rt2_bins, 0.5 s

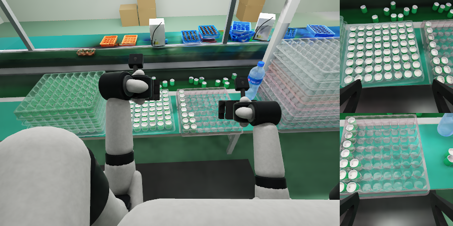R 545 -171 206, 75 -1 -66, 0 -100 1, 89. L 546 173 296, 75 0 -66, 0 -100 0, 89. Base. Camera 66 60 673, 70 2 -71, 1 -100 -2

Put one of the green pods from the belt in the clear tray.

0 128 128 128 128 128 128 2 128 128 128 128 128 128 2 148 131 128
